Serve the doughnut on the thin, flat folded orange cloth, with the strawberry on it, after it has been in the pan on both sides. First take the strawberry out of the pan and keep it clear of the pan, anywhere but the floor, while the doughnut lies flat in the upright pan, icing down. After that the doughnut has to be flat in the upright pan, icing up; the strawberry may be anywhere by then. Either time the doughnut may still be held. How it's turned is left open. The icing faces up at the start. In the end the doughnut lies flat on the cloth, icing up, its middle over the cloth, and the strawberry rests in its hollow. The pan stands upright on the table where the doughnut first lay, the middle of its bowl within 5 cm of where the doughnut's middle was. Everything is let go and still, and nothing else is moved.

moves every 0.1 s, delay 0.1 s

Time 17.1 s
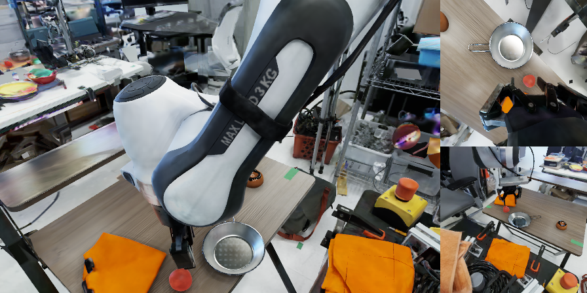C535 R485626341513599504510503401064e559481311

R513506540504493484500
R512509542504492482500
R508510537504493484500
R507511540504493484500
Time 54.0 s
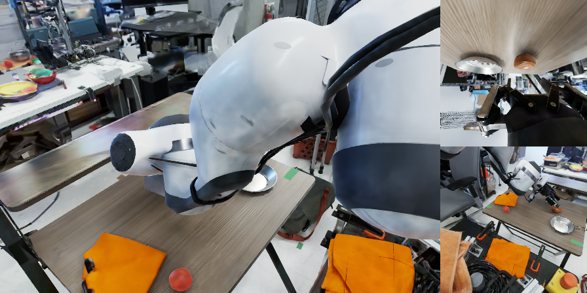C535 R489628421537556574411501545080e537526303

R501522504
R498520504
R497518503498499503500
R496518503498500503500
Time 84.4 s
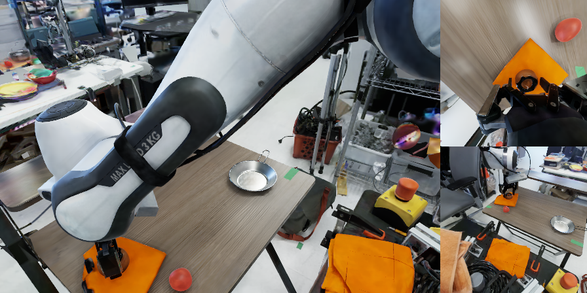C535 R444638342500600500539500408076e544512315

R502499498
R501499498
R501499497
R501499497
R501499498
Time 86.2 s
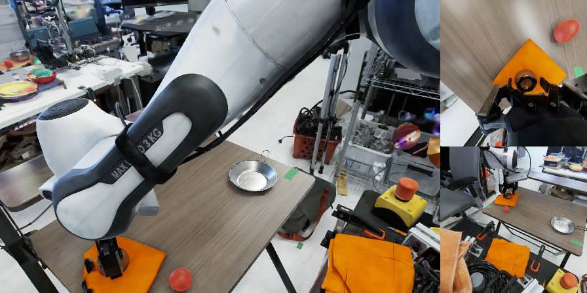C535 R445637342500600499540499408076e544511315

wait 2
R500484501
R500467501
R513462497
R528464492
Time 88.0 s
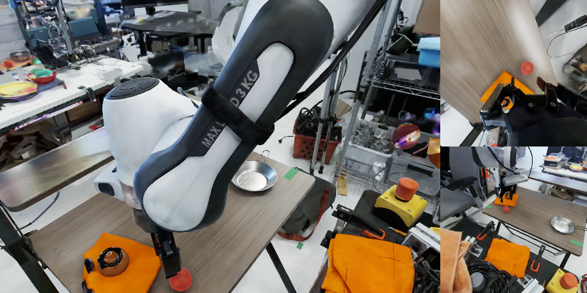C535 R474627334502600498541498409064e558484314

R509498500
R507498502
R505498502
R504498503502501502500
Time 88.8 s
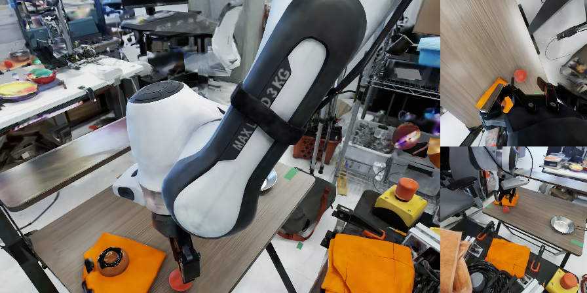C535 R482628332502600498540497409064e561480313

R494498505502500502500
R493498505502500502500
R493498505502500502500
R494499505
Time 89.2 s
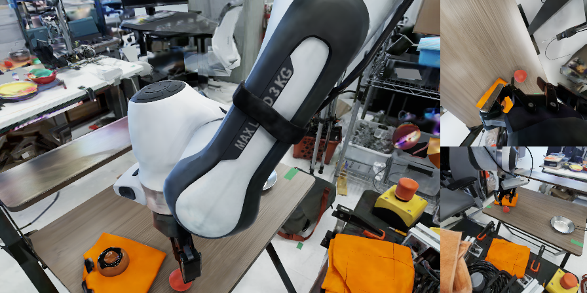C535 R482627333502600498540497409064e561480313

R496500504
R497500503
R498501502
R498501502
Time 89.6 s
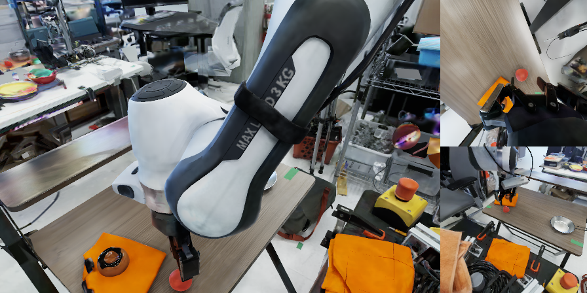C535 R481627333500600499541499409064e561480313

R498501501
R498501501
R498501500
hold
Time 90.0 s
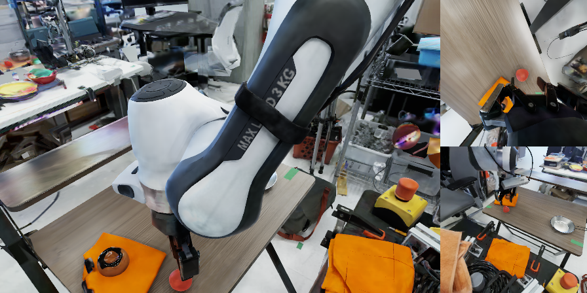C535 R481627334500600499540499409064e561480313

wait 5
R499512500
R498520500
R498525500
R497526500
R496522500
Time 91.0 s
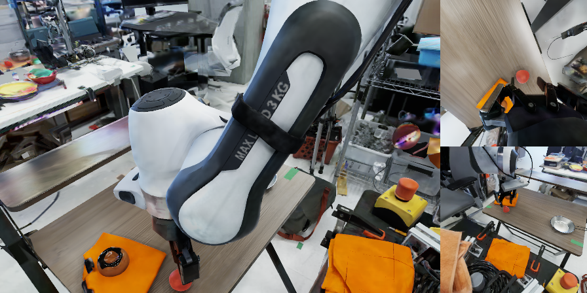C535 R481631333501600499540499409064e559483314

R496516501
R495512501
R496510501
R496510501
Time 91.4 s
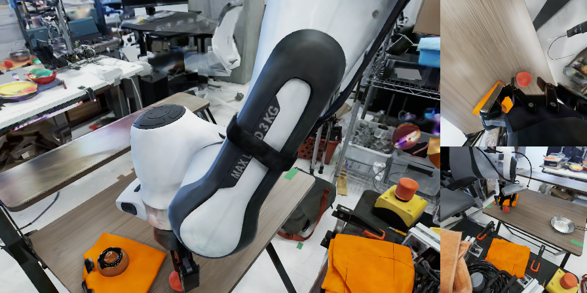C535 R480636333501600499540499409064e557486315

R497510501
R497511501
R497508501
R497505501
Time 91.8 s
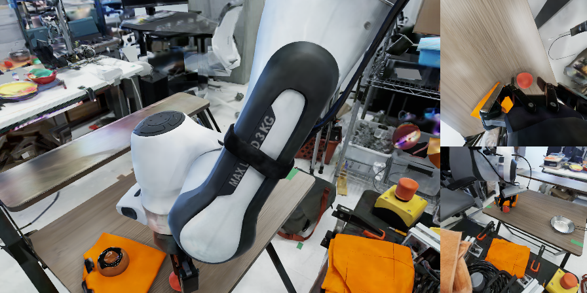C535 R480639333501600499540499409064e555488315

R498503501
R498501501
hold
hold
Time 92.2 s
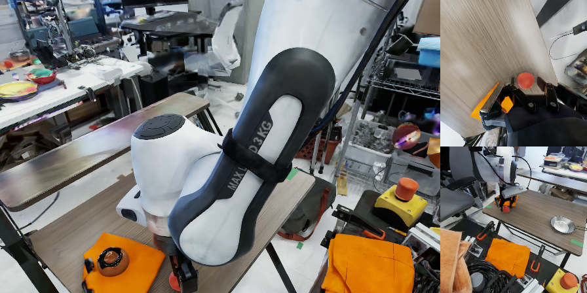C535 R480640334501600499540499409064e555489315

hold
hold
hold
R500500500500501500460
R500500500500501500460
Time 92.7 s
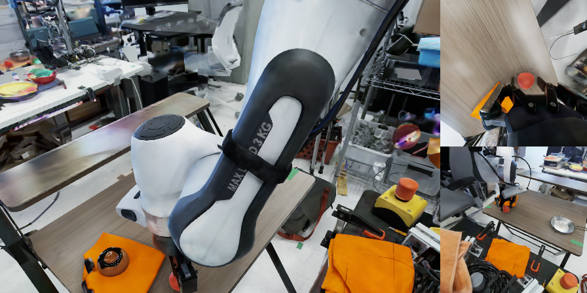C535 R479640334500600500540499408061e555489315

R500500500500500500460
R500500500500500500460
R501500499500500500460
R500500499500500500460
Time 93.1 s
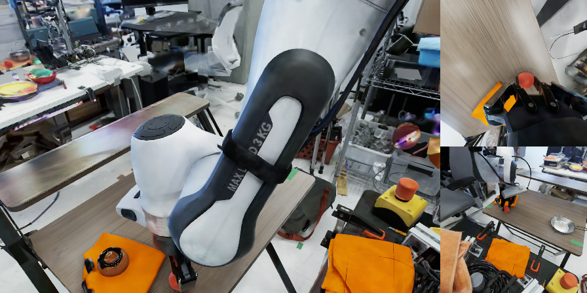C535 R479640334500600500540499408043e555489315

R501500499500500500460
R501500500
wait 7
R501487500
R501474500
R496452501
R493433501
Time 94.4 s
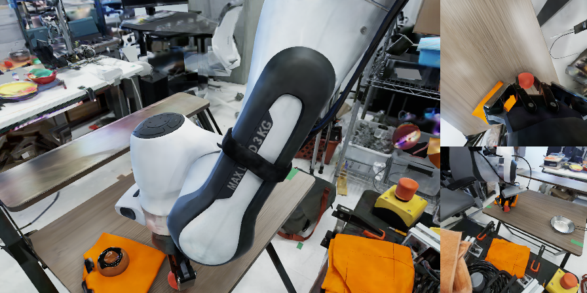C535 R478638334500600500540500408043e555488314

R483439501
R473452502
R465470503497500498490
R472486502497500498490
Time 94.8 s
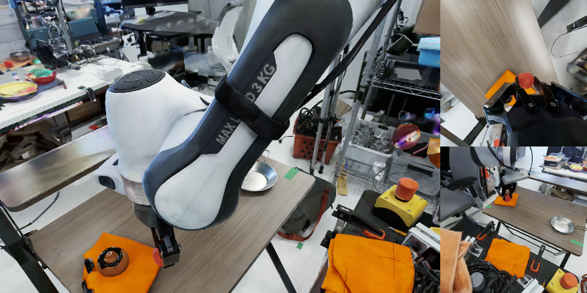C535 R472623337499600503540503408043e559482312

R467496503496500498490
R461502503496500498490
R453503504496500499490
R460502502496500499490
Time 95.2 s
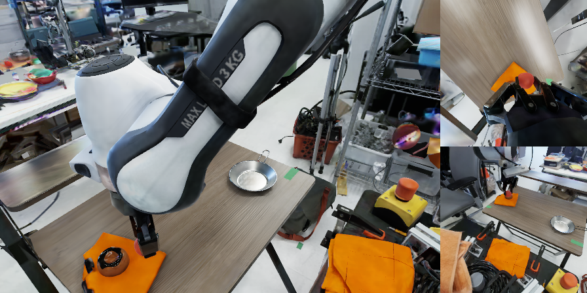C535 R463620339499600503540503408043e556485312

R460506502496500499490
R462508503496500498490
R463508503496500498490
R467508503496500499490
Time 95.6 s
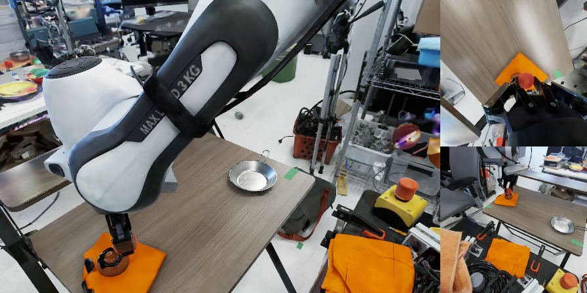C535 R453621341499600503540504408043e551493313

R475511501496500499490
R482513500496499499490
R488513498496499498490
R490511498496499498490
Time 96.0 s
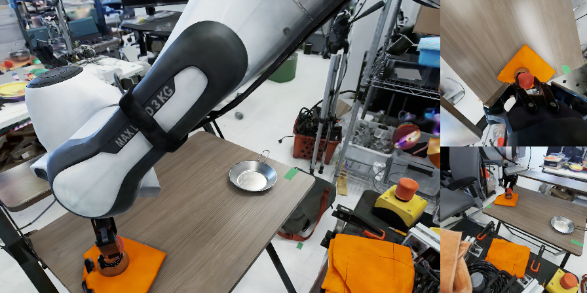C535 R446625342499600503539503408043e547500314

R493506498496499499490
R494504498496499499490
R496504497497499499490
R497505497497499499490
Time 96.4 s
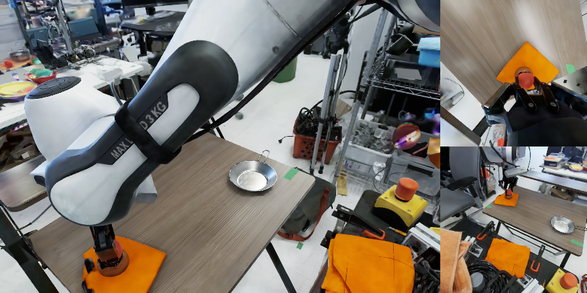C535 R445628342499600503539503408043e546504314

R497506497497499499490
R497504498497499499490
R497501498497499499490
R497500498497499499490
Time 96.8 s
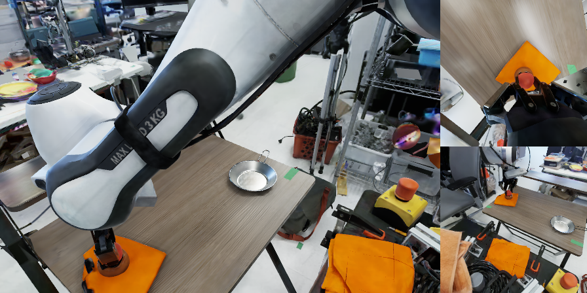C535 R445630342499600502539502408043e545505314

R498499498497499499490
R498499498497499499490
R498499497497499499490
R499499497497498499490
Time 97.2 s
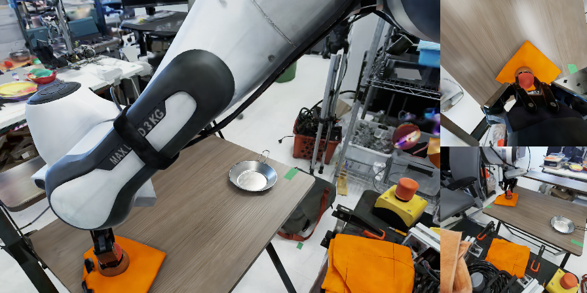C535 R444630342499600502539502408043e545506314

R499499498
hold
hold
hold
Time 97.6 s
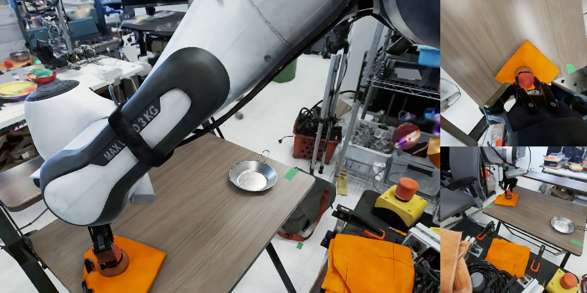C535 R444630341500600500540500408043e545507314

hold
hold
R500500499500500500521
R500500499500500500521
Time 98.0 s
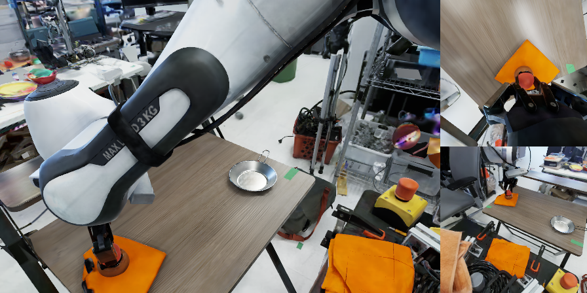C535 R444630341500600500540500409043e545507314

R500500499500501500521
R500500500500501500513
hold
hold
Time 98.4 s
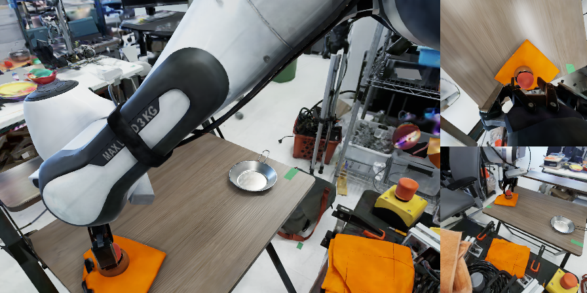C535 R444630341500600500541500409064e545507314

hold
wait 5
R501477500
R501455500
R502434500
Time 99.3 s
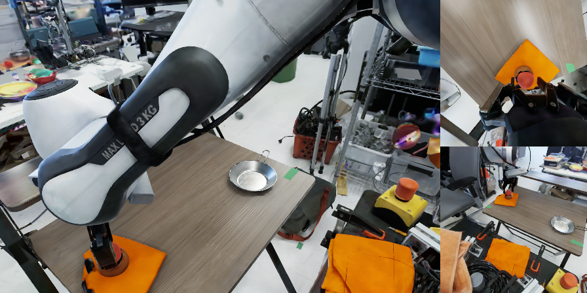C535 R443629341500600500540500408064e545506314

R504420499
R506437498
R509462497
R511486496
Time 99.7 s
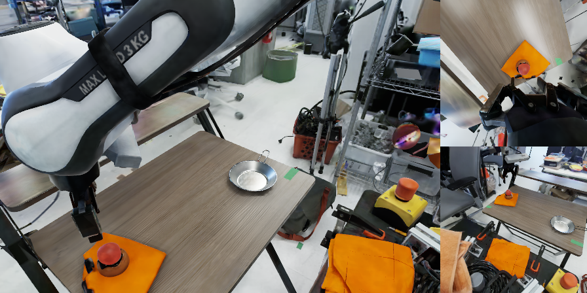C535 R441609342499600500539501408064e548498313

R512501496
R512504496
R510502497
R507499498
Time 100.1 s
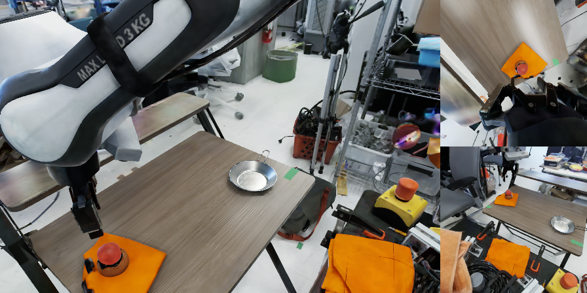C535 R443608341501600500539500408064e549496312

R503496499
R501494500
R500496500
R499498500
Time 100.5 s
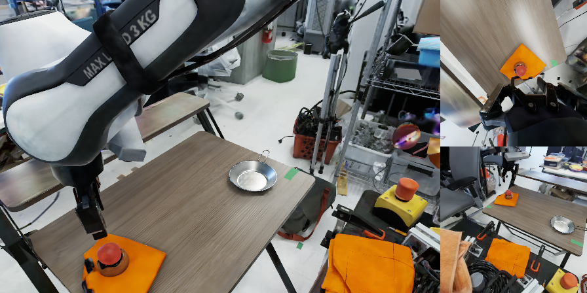C535 R444608341501600500539499408064e550495313

hold
R499502501
R499502501
R499502501
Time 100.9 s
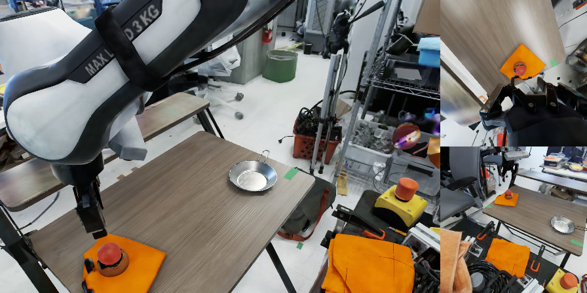C535 R444607341500600500539500408064e550494313

R499501502
R498501501
R498501501
R498501501
R498501501
R498501501
R498501501
R498501501
R498501501
R498501501
R498501501
R498501501
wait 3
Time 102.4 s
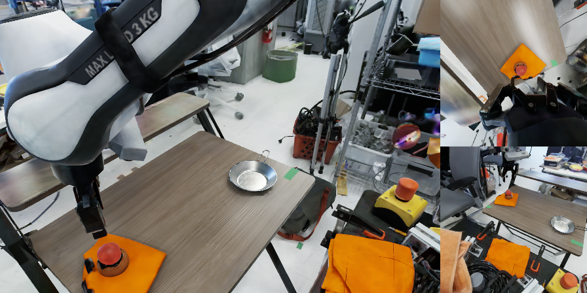C535 R444608341500600500540500408064e550494313

done
